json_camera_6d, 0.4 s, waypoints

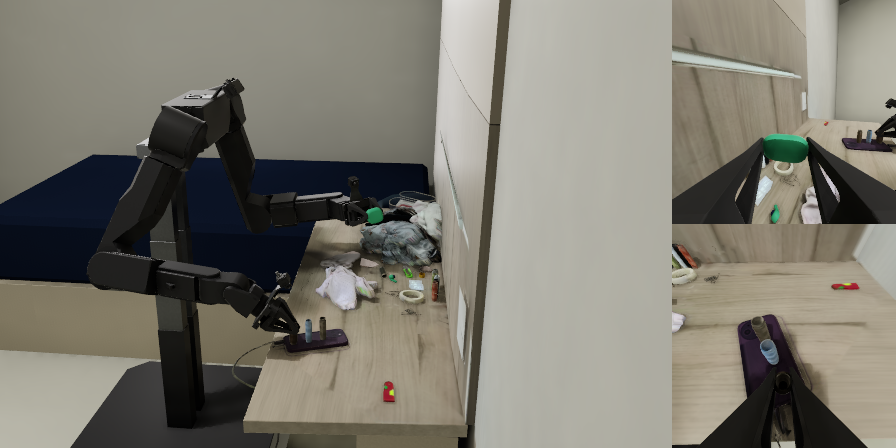R -99 249 1575, 81 57 11, -11 34 -93, 15. L 107 -30 1909, 45 10 -89, -88 24 -42, 48. Camera 824, 0 -94 -34
{"right": {"position": [-0.099, 0.249, 1.575], "rotation": [0.569, -0.748, -0.342, -0.110, 0.343, -0.933], "gripper": 0.015}, "left": {"position": [0.107, -0.030, 1.909], "rotation": [-0.175, -0.966, -0.192, -0.876, 0.242, -0.417], "gripper": 0.048}}

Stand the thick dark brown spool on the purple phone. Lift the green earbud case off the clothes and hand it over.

{"right": {"position": [-0.099, 0.249, 1.575], "rotation": [0.569, -0.748, -0.342, -0.110, 0.343, -0.933], "gripper": 0.000}, "left": {"position": [0.107, -0.027, 1.908], "rotation": [-0.169, -0.966, -0.198, -0.879, 0.238, -0.413], "gripper": 0.035}}
